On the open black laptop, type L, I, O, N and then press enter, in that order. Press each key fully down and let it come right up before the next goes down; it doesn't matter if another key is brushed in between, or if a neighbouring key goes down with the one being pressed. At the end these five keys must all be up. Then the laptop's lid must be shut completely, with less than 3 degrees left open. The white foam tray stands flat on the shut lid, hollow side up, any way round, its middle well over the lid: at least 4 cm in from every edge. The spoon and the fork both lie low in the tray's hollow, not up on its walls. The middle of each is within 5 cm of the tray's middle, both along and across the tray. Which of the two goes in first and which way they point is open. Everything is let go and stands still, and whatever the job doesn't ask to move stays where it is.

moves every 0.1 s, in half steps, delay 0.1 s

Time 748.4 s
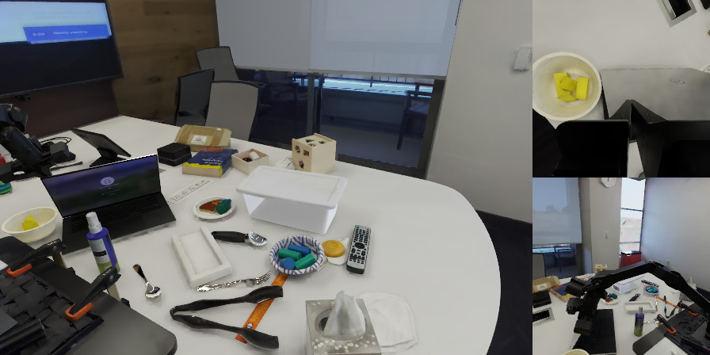C526 R329605474508591540588475540000

R511510494494500500500
R509510493494500498500
R509508493494500500500
R509508495494500500500
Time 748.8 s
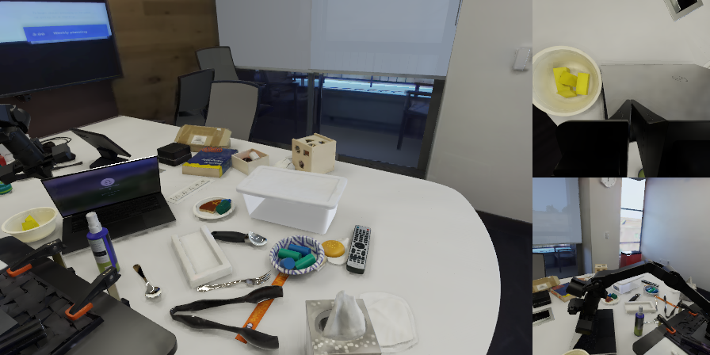C526 R330607473507593536588477541000

R509508495494498500500
R509506495
R505504498
R505504498
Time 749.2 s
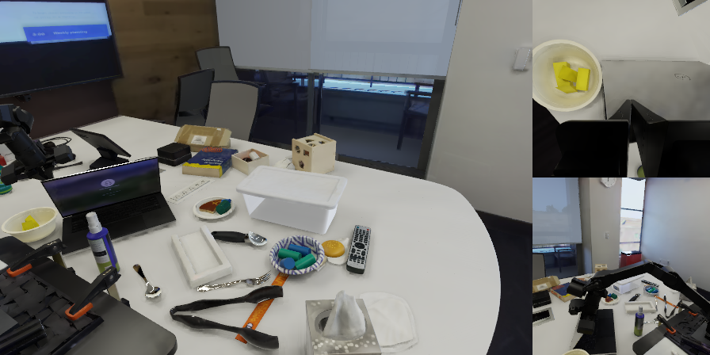C526 R331607472507594534588478543000

R503502499
hold
R509510493492500499500
R517520485486500498500
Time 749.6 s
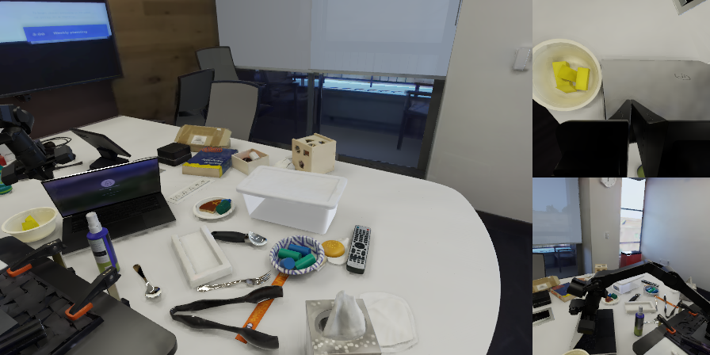C526 R331608472507594533588478543000

R519520484485498500500
R513514490489498500500
R512514492491500501500
R513518488488500502500
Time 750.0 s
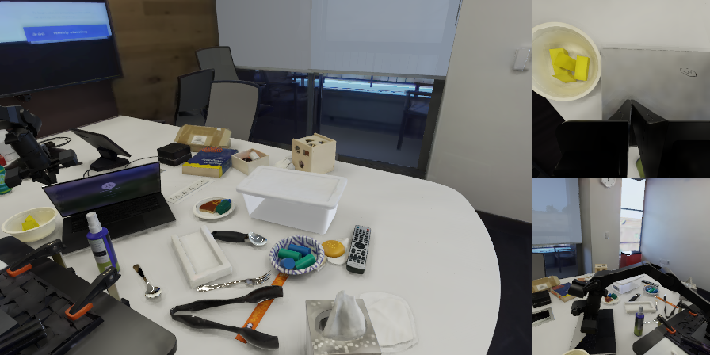C526 R334611470507597525587482546000

R518524483487498501500
R513516488491498501500
R513516490491500501500
R515520489488500502500
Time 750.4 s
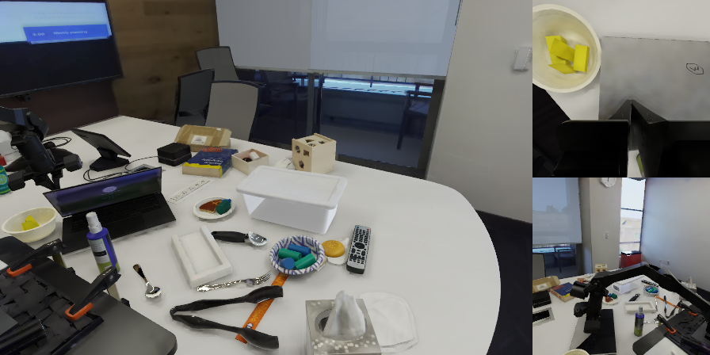C526 R337614467505598517587487547000

R517524485488500502500
R511520489493500501500
R511520489495500502500
R513522490494498504500
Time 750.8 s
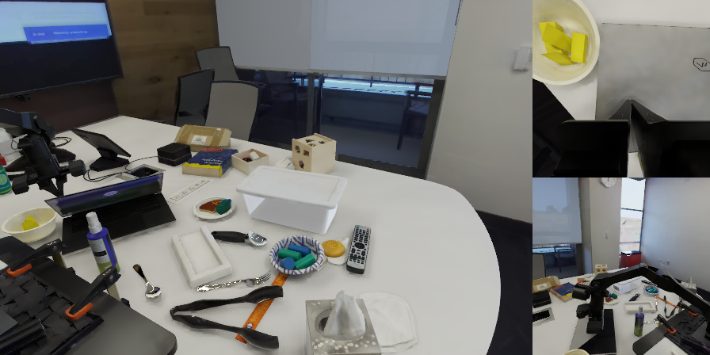C526 R339618464503599512587492548000

R515526489494498504500
R512518492
R512520492497500503500
R512522492
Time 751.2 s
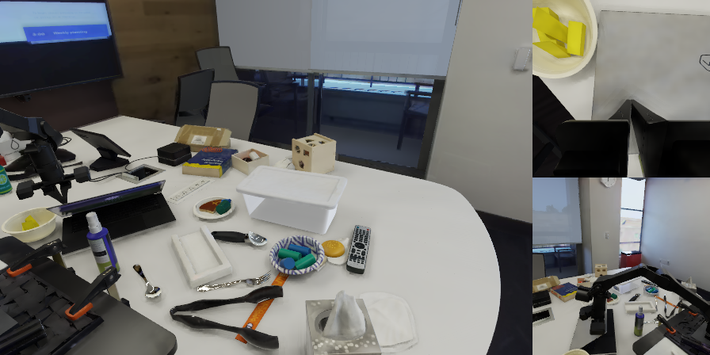C526 R342622463501600509587495549000

R515524491498500504500
R509518493
R509518495
R511522494
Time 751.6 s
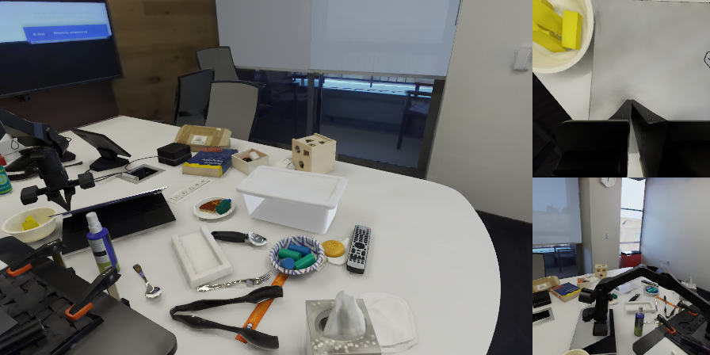C526 R343626461499600508587497549000

R512526492
R509518493
R509518495
R510520496
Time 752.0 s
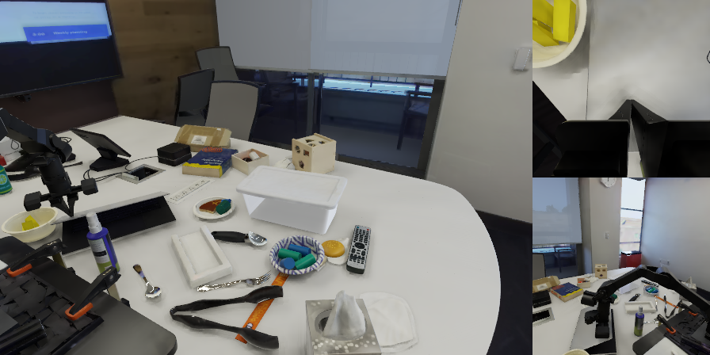C526 R345631460499600508587497549000

R511526494
R508520497
R508520497
R510522497
